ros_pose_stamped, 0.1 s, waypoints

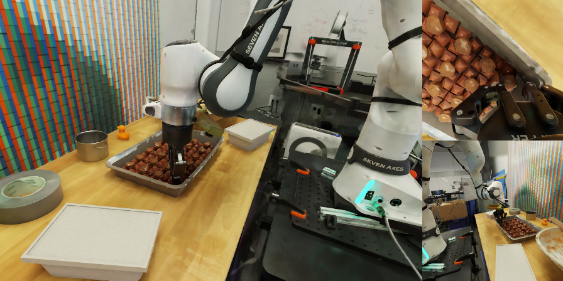R 472 211 38, 0 0 -100, -68 73 0, 24. Camera 194 665 417, 34 -83 -44, -90 -42 11
pose: {position: {x: 0.4722, y: 0.2108, z: 0.0382}, orientation: {x: -0.365, y: 0.931, z: 0.000, w: 0.001}}
gripper: {position: 0.0239}

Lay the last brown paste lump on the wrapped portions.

pose: {position: {x: 0.4721, y: 0.2094, z: 0.0411}, orientation: {x: -0.366, y: 0.931, z: 0.001, w: 0.000}}
gripper: {position: 0.0235}
